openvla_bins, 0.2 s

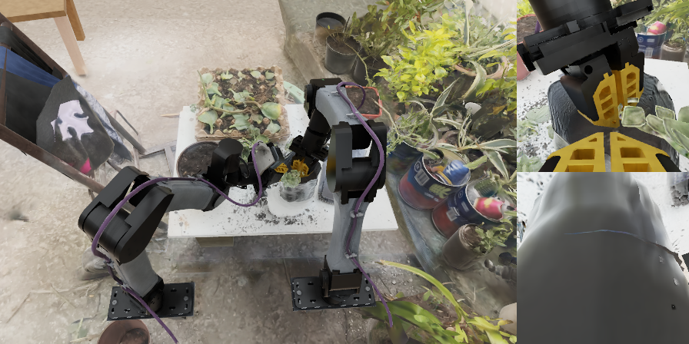R 118 1 860, -25 80 54, 82 47 -32, 3. L 67 -8 828, 90 -12 41, 32 83 -46, 0. Camera 850, 1 -49 -87

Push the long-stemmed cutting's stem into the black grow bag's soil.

128 130 129 135 133 125 5 128 128 128 128 128 128 0
